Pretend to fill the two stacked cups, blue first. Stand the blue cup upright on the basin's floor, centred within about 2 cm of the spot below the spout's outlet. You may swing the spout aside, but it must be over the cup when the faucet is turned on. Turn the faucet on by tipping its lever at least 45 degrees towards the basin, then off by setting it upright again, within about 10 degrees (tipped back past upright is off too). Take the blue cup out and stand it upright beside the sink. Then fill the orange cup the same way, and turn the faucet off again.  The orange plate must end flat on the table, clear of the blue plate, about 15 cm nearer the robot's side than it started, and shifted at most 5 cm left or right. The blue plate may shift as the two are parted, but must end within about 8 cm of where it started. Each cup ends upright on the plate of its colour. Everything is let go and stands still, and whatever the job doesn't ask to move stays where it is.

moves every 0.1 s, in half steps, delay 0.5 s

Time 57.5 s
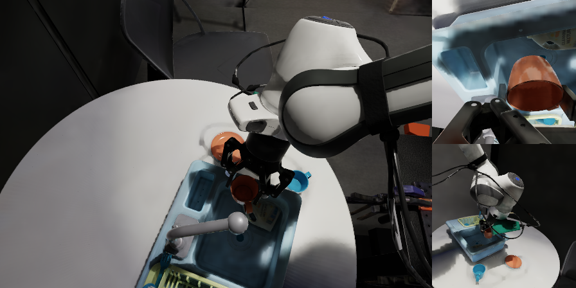C563 R514643290472587459582499443058e621518281

R468566471504514500490
R464564482504510500490
R461556490504508502490
R456546494504506502490
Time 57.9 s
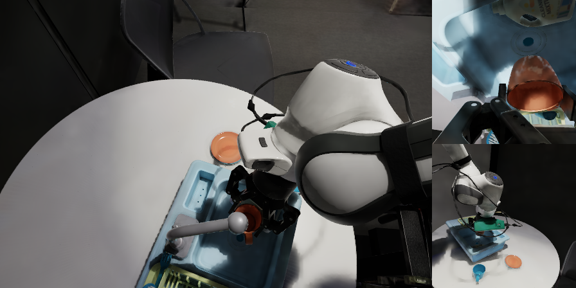C563 R515646276468587463574499433058e622517275

R457536497
R459528498
R462524497503502504490
R463520498505502504490
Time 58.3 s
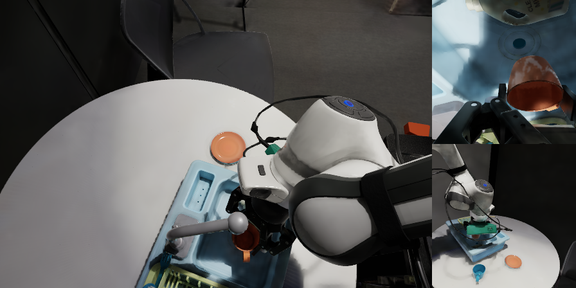C563 R514655270467588465571498429058e617520274

R465520498505502504490
R468520498505502504490
R470518498505502504490
R472514502505502504490
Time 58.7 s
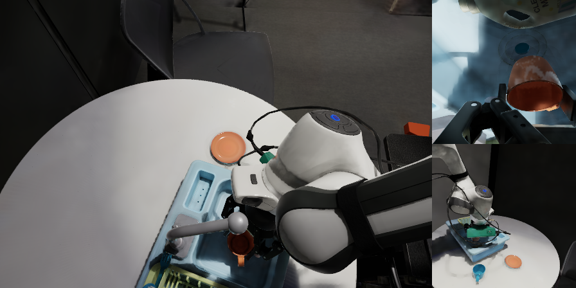C563 R512660269468588465570497429058e613523275

R474510503505502504490
R475506506505502504490
R475504506505502504490
R476502504505502504490
